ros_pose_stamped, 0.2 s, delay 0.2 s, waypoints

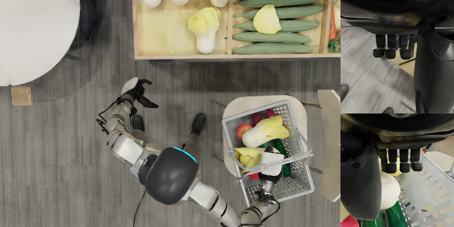R 196 -366 305, 17 10 -98, 84 50 19, 61, tips -59 67 184, -65 145 190, -53 90 120, -71 98 115, -89 105 108. L 154 192 154, 36 -70 -61, -59 -68 43, 107, tips -27 -42 191, -29 -165 198, -30 -90 129, -51 -94 125, -70 -101 123. Camera 232 105 1731, -7 -2 -100, 54 -84 -2
right_pose: {position: {x: 0.1962, y: -0.3665, z: 0.3050}, orientation: {x: 0.492, y: 0.865, z: 0.084, w: 0.050}}
right_gripper: {position: 0.0615}
right_thumb: {thumb_x: -0.0595, thumb_y: 0.0667, thumb_z: 0.1840}
right_index: {index_x: -0.0646, index_y: 0.1445, index_z: 0.1899}
right_middle: {middle_x: -0.0529, middle_y: 0.0901, middle_z: 0.1201}
right_ring: {ring_x: -0.0708, ring_y: 0.0980, ring_z: 0.1148}
right_little: {little_x: -0.0890, little_y: 0.1046, little_z: 0.1077}
left_pose: {position: {x: 0.1544, y: 0.1919, z: 0.1539}, orientation: {x: 0.869, y: -0.228, z: 0.294, w: 0.327}}
left_gripper: {position: 0.1070}
left_thumb: {thumb_x: -0.0273, thumb_y: -0.0420, thumb_z: 0.1908}
left_index: {index_x: -0.0295, index_y: -0.1654, index_z: 0.1983}
left_middle: {middle_x: -0.0301, middle_y: -0.0900, middle_z: 0.1291}
left_ring: {ring_x: -0.0509, ring_y: -0.0940, ring_z: 0.1246}
left_little: {little_x: -0.0697, little_y: -0.1006, little_z: 0.1230}

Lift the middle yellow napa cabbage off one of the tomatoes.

right_pose: {position: {x: 0.2040, y: -0.3673, z: 0.3054}, orientation: {x: 0.496, y: 0.860, z: 0.090, w: 0.077}}
right_gripper: {position: 0.0158}
right_thumb: {thumb_x: -0.0595, thumb_y: 0.0663, thumb_z: 0.1841}
right_index: {index_x: -0.0646, index_y: 0.1450, index_z: 0.1900}
left_pose: {position: {x: 0.1546, y: 0.1921, z: 0.1540}, orientation: {x: 0.869, y: -0.228, z: 0.295, w: 0.327}}
